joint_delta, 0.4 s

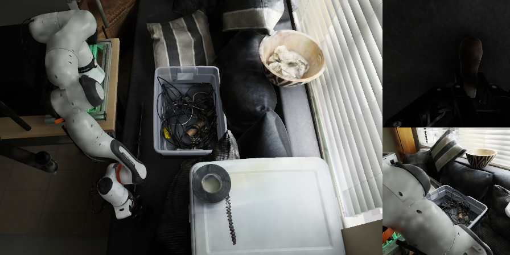R joints -81 85 10 -75 16 172 -62, 211 -638 -292, 24 -16 -96, 56 83 0, 22. Camera 472 -891 1128, 2 45 -89, 100 -6 -1

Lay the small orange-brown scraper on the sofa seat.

R500500500500500500502524
